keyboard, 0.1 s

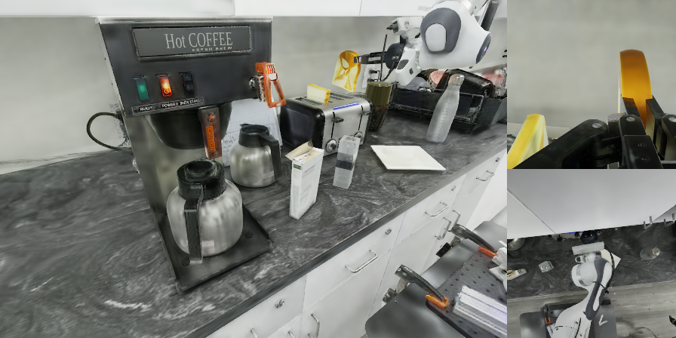R 372 97 946, -56 12 82, 82 -3 57, 11. Camera 426, -1 49 87, 100 3 0

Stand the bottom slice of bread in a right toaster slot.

> r1 x10
